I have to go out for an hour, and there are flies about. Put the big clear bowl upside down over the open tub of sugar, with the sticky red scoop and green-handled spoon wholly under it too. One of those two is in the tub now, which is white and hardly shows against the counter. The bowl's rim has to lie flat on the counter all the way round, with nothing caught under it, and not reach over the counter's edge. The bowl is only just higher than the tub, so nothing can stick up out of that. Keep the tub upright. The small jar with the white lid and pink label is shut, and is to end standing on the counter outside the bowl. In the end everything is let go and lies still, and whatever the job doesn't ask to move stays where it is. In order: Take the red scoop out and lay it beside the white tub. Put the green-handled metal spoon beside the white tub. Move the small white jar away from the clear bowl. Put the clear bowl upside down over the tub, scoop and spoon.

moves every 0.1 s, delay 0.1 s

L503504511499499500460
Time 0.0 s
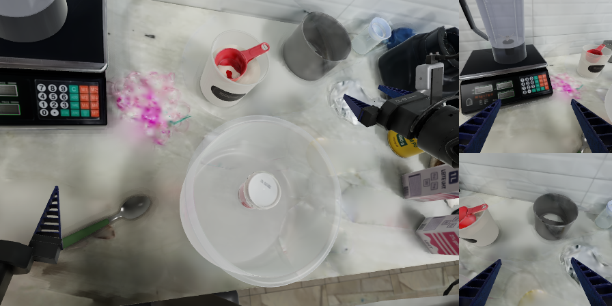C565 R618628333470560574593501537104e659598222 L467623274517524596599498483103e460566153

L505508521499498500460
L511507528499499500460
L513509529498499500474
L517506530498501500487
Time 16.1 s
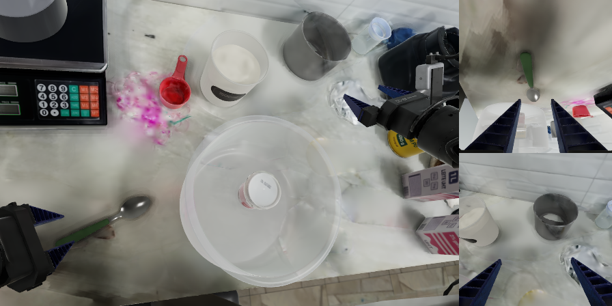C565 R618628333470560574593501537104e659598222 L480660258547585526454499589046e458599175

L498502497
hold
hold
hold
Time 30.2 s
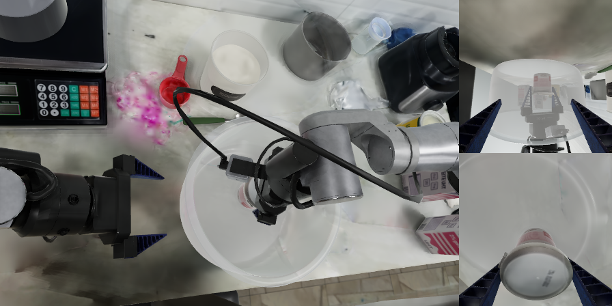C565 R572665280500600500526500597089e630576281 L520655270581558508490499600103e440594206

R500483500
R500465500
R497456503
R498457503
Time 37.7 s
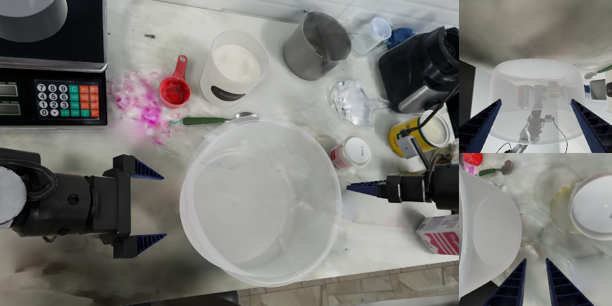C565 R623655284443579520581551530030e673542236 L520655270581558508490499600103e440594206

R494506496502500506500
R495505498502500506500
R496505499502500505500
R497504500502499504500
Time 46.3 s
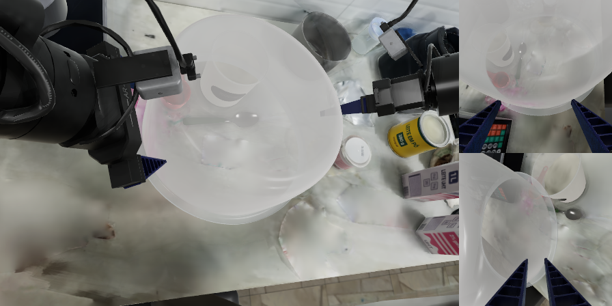C565 R582615310434574507571560537026e665562256 L511609293565573521526505404104e437583229

R496495533507500504500 L514496532501502502500
R496494534508500504500 L514497533499502501500
R496494534508499504500 L514497532499502500500
R496494534507499504500 L514496533500501501500
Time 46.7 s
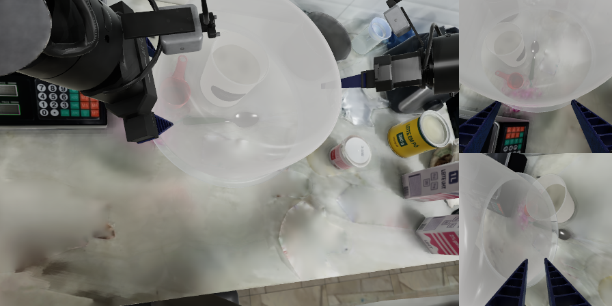C565 R584615325432571516570557543026e662566260 L513609307560577522525508404104e441580243

R496495534507500504500 L514496533500501501500
R496495531507499504500 L514496530500502500500
R495495525505499503500 L513497525499502500500
R494495520504499503500 L512497520
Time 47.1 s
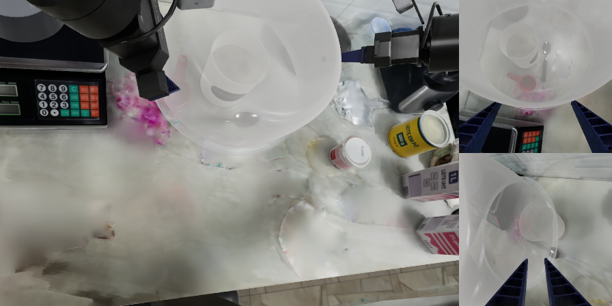C565 R586615340430567523568554549026e657569265 L515609322557580521525508404104e448577255

R493495510503499503500 L511497510500502499500
R492496508502499502500 L511497507500501500500
R493495509503499502500 L511497509
R493495509502499502500 L511496509
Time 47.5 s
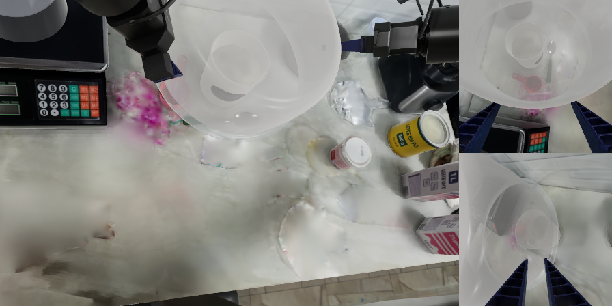C565 R586615344429566526568553551026e654570267 L515609327555581521525508404104e452575259

R492495507502498502500 L510497508500502499500
R491495506502498502500 L510497506
R492496504 L510497505
R492496503501499502500 L510497504
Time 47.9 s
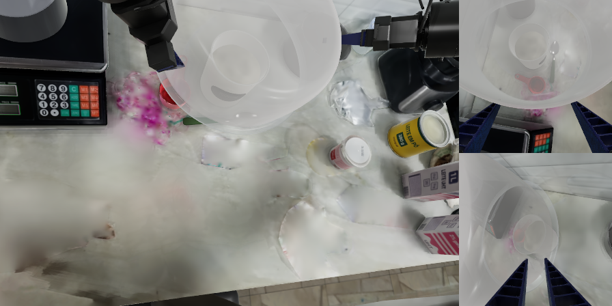C565 R587615348429565527568552552026e653570269 L516609330555581520525507404104e454574262

R492496504502499502500 L510497504500502499500
R491496504502498502500 L510497504e504493505
R491495502 L510497503e502494504
R491495500 L509496500
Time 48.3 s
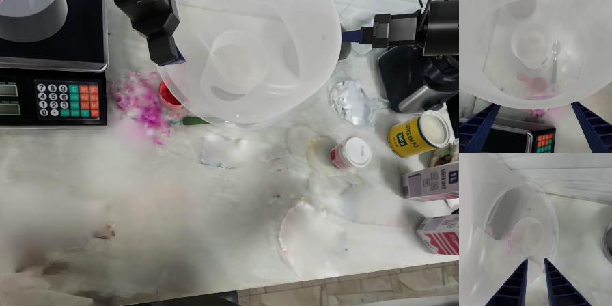C565 R587615350429564528568552553026e652571270 L516609332554582520525507403104e456573264

R491495499 L510496499
R491495499 L510496499
R491495499 L510496499
R491496498 L509496498
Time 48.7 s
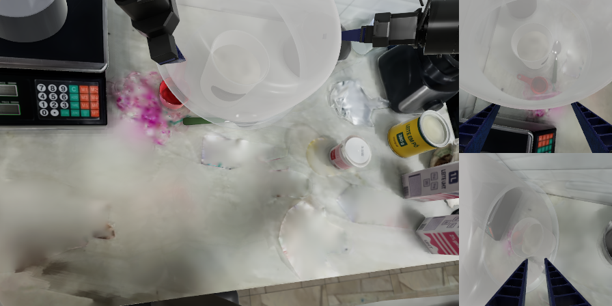C565 R587615350429564528567552553026e652571270 L516609333554582520525507403104e456572264

R491495498 L509496498
R491495498 L509496498
R491495498 L510496498
R490509497502499502500 L510510498499501499500
R489523496503499503500 L511524498496501500500
R488532493503498502500 L511533496493502500500
R488531493503498502500 L510532497491502499500
R487531494502498503500 L510533497492502499500
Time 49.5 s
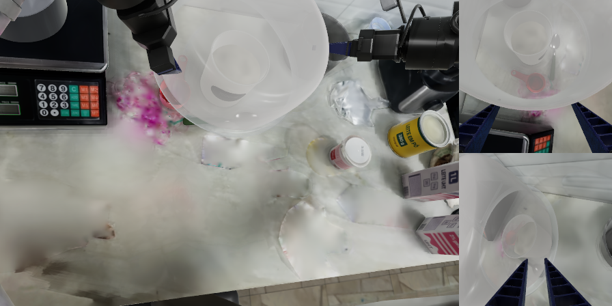C565 R587626350429562532568550555026e652576267 L516620332552584514525500403104e458575265

R488532494502498503500 L511532498494501500500
R489532496502498503500 L512531499497501500500
R490532496501498502500 L513531499499502500500
R489532496 L512532500500502500500
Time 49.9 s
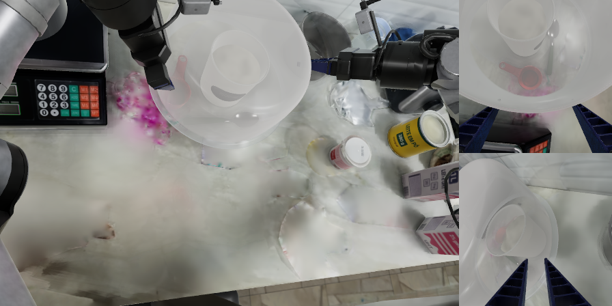C565 R587642349428560534567548557026e649585265 L516636332549587507525493403104e464579266

R489533496500499502500 L513532499500502501500
R489530497 L513528499
R490526497 L513524499500501500500
R489515497500498503500 L513515499
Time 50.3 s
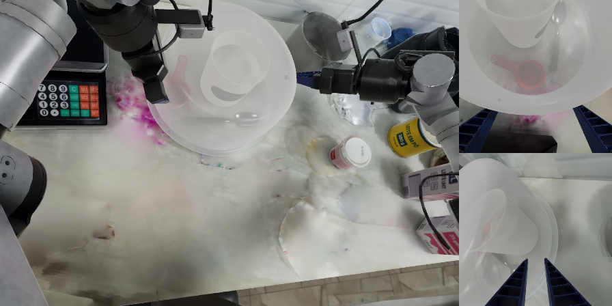C565 R587654349428560534567547557026e645590265 L516648331546589506525494403104e466583266

R489506498500498503500e491508501 L512507500
R492502500 L507503500501502498500
R495503501 L503503498501502498500
R501502503 L496501497
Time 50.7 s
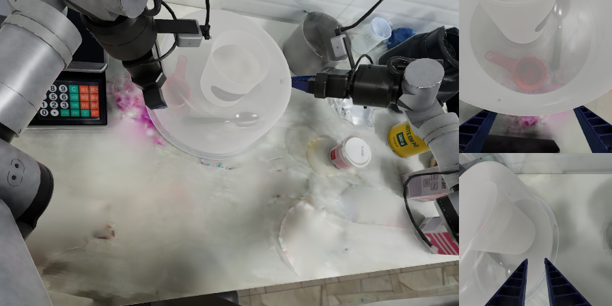C565 R586658349426559533565549558028e641592266 L515653331545589506525494403104e466585265

R508502504 L490500496
R512488502 L487488493
R513475497 L487477489
R512462489 L491463484
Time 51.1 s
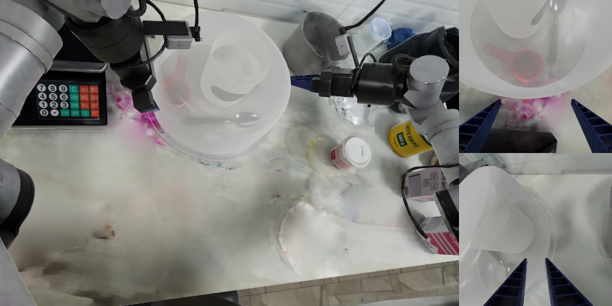C565 R590654349426558533565550558029e643590266 L511648328546588506524494403104e461584262

R510457482 L491457478
R505473489 L496473486
R499492496 L500492496
R499501498
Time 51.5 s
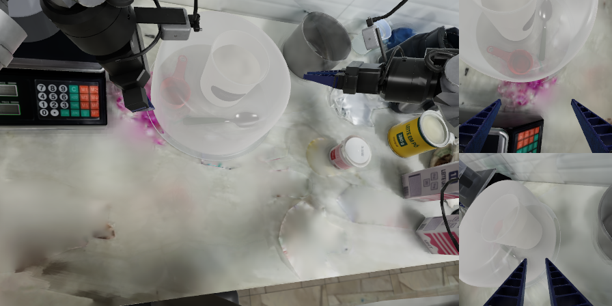C565 R593643345425558533564550558029e652586261 L508637322546588506523495403104e455581259

hold
hold
hold
hold
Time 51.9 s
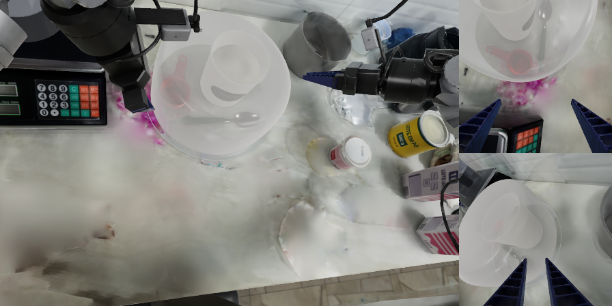C565 R593643345425558533564550558029e652587261 L508637322546588506524494403104e454581259

hold
hold
hold
hold
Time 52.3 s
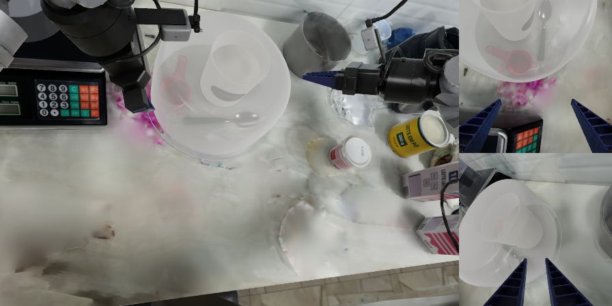C565 R593643345425558533564550559029e652587261 L508637322546588506524494403104e455581259

hold
hold
hold
hold
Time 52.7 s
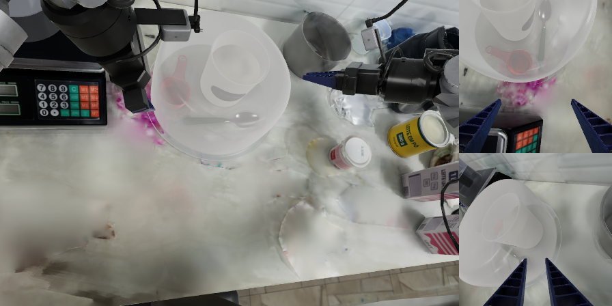C565 R593643345425558533564550559029e652587261 L508637322546588506524494403104e455581259

done
